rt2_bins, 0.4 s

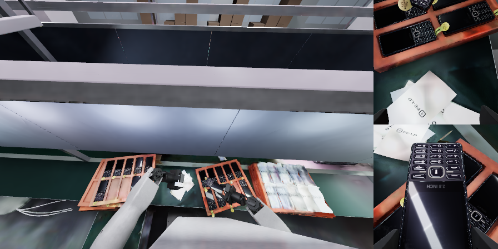R 270 -183 144, 42 67 -61, 85 -53 1, 55. L 303 87 217, -3 -70 -71, -99 9 -5, 68. Base. Camera 162 60 1005, 62 0 -78, 2 -100 1

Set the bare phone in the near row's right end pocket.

0 123 95 122 124 124 86 110 123 141 135 127 129 129 57 128 128 128
